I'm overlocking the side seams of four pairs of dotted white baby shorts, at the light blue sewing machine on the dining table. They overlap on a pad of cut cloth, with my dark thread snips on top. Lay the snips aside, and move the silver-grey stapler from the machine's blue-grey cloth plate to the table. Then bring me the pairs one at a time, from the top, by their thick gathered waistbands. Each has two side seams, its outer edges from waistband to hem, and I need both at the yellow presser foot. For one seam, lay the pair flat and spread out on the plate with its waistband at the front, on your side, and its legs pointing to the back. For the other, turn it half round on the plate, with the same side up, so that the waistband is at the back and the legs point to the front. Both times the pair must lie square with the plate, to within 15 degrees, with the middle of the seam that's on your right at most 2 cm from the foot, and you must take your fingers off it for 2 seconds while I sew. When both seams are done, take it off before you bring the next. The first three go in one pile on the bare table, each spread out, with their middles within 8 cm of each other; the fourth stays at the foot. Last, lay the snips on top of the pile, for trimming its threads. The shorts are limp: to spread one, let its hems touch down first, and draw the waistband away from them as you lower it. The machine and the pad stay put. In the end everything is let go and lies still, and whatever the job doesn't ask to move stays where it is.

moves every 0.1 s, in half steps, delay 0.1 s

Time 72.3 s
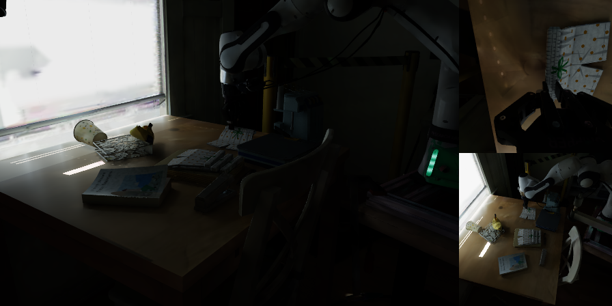C519 R505602612502600503444503417019e587487539

R507526506493500503490
R507526506494500502490
R505522507
R500516504
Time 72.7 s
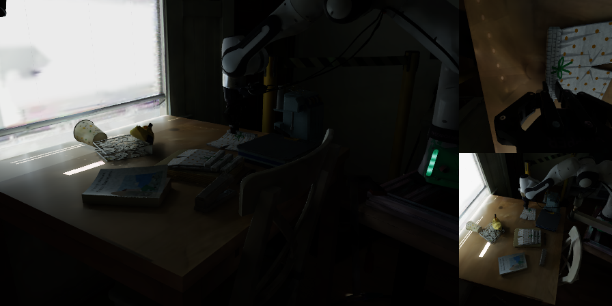C519 R507606614501600502443502418019e587489541

R497514503
R498514505
R500516506
R501516508
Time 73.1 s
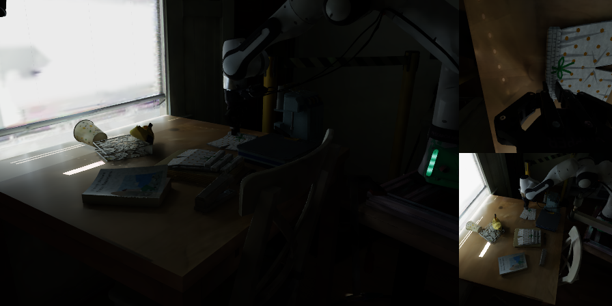C519 R507608615502600502443502418019e587490542

R500512504
R496508502495498504490
R495504498495498504490
R494502496495500504490
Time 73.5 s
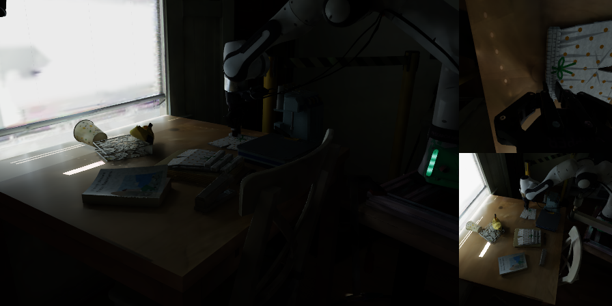C519 R508610616502600502443502418019e587491542

R494502496
R494502496
R495502498
hold
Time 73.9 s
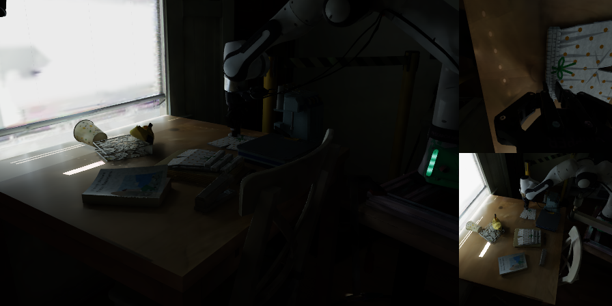C519 R508610616501600501443501418019e587491543

hold
hold
R498500496
R498500496
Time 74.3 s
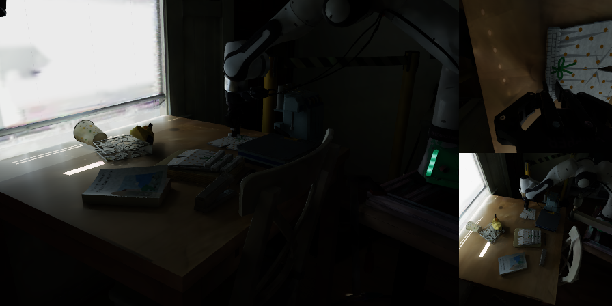C519 R507610616500600500443500418019e588491544

hold
hold
hold
hold
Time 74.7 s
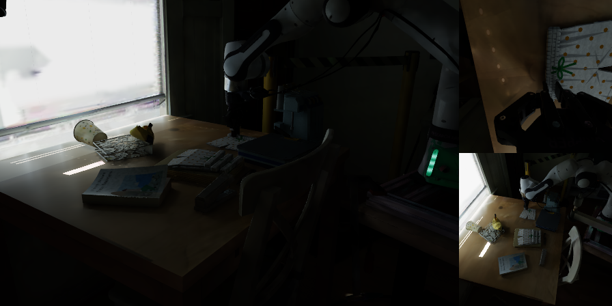C519 R507610616499600500443500418019e588492544

R503498497499500498520
R503498497499500498520
R503498497499500498519
R503496497499500498511
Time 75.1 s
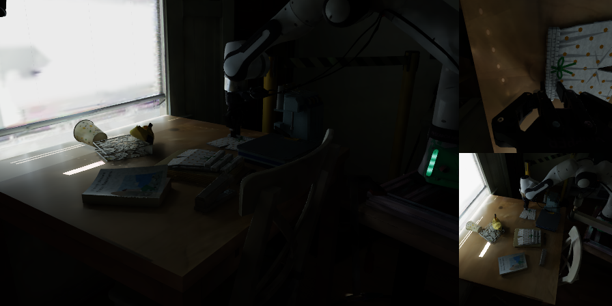C519 R507610616499600500443500418032e588492544

R502472495
R501448493499504498500
R498410475500516500500
R499380455502530499500
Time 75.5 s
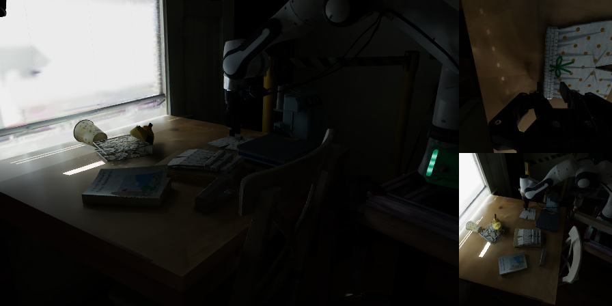C519 R506608615499600499443499418038e588490543

R499370429501544497500
R502374406499552498500
R505406392498552496500
R510438390498548496500
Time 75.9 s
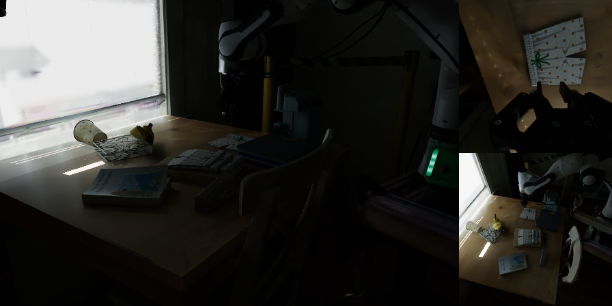C519 R501591608499600500429499429038e589482537

R517464400498542496500
R518482404499540498500
R516490404499542498500
R511492407502542499500
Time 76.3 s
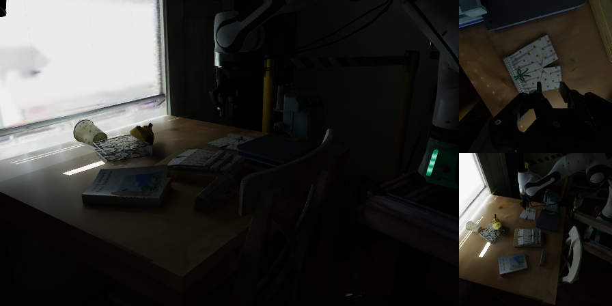C519 R499585593500600499417500444038e590474528

R506492404503542501500
R500492402503540503500
R501492404503540503500
R501492404503540503500
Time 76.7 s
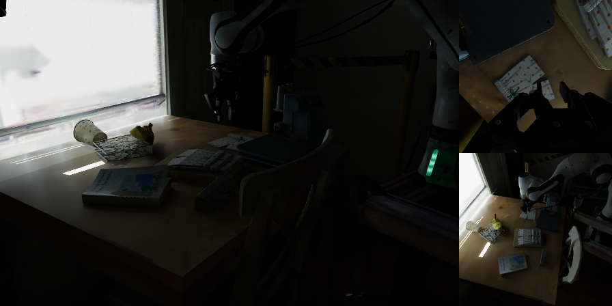C519 R497586578502600499408501460038e590471522

R502490406503542503500
R501490409503542503500
R500490407503542503500
R500492407504540505500e524466464
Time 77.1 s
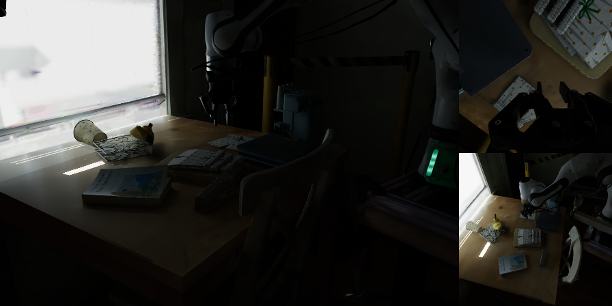C519 R495585564502600499403502477038e590468515

R501492409504540505500e525468466
R501494409503540503500
R501494409503540503500
R500494411503538503500
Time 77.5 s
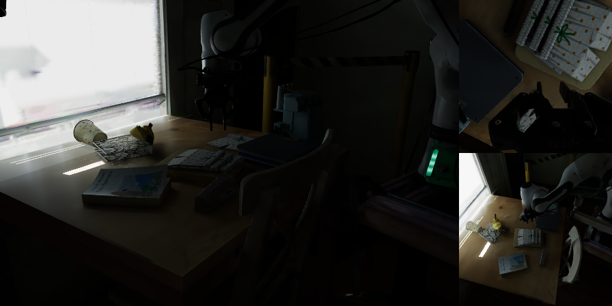C519 R492586549502600498400502495038e590467509

R500502416503538503500
R501508424503536503500
R502510436503532503500
R503512449504528505500
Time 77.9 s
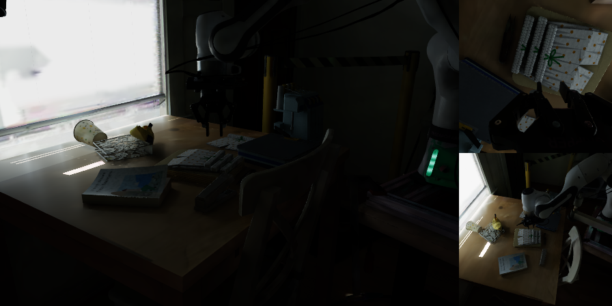C519 R490587536502600499401502512038e590466504

R503510466504522505500
R504510474504520505500
R506510482502518504500
R503512486502516504500
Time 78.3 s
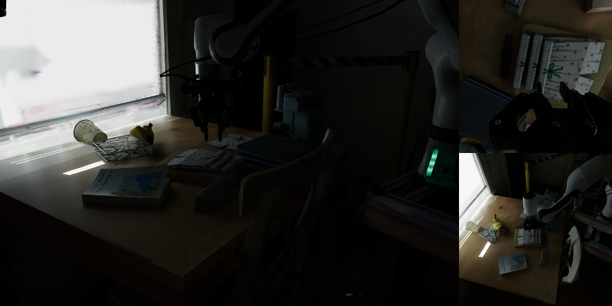C519 R489588529502600499402502521038e590466501

R502512488502514504500
R501514487503514503500
R501516487503512503500
R498516486504512505500
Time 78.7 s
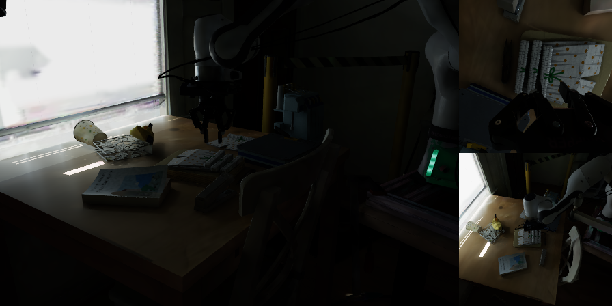C519 R489589526502600499403502525038e590467501

R499512492504510505500
R501510497504508505500
R503506501502508504500
R502506506502506504500
